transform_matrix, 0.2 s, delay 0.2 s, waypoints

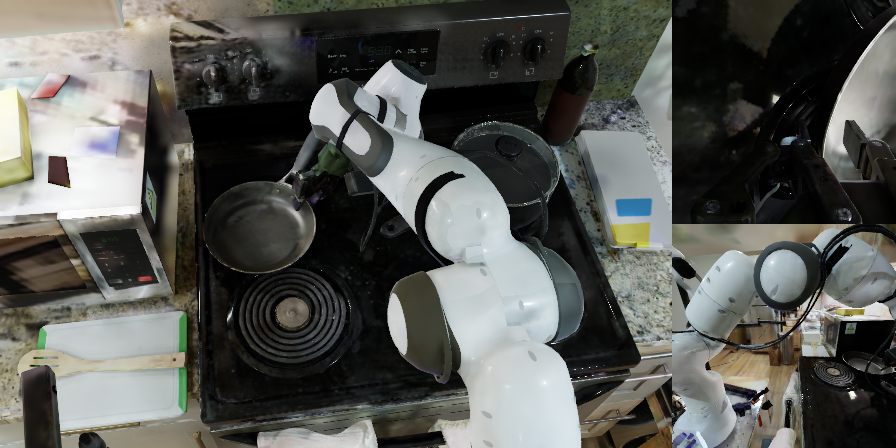R 723 165 49, -7 53 -84, -38 77 52, 34. Camera -20 233 1068, 55 -10 -83, -16 -99 1
matrix: -0.922 -0.380 -0.075 0.723 -0.359 0.768 0.530 0.165 -0.144 0.516 -0.845 0.049; gripper: 0.034

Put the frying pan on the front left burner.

matrix: -0.925 -0.375 -0.060 0.723 -0.348 0.774 0.529 0.168 -0.152 0.510 -0.846 0.044; gripper: 0.000
